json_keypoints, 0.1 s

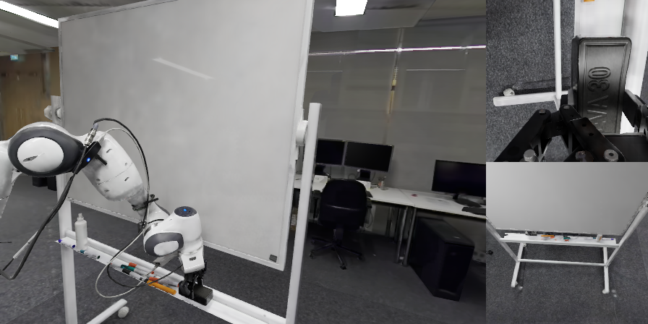R 498 -300 55, 22 -2 -98, 97 -6 22, 52. Camera -186 -717 680, 92 36 -17, 37 -93 7
{"arm": {"points": [472.3, -297.9, 171.8, 463.5, -297.5, 46.9, 533.4, -302.0, 62.6]}}

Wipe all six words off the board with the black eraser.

{"arm": {"points": [493.5, -301.8, 152.6, 502.4, -302.4, 31.9, 533.4, -304.4, 38.4]}}
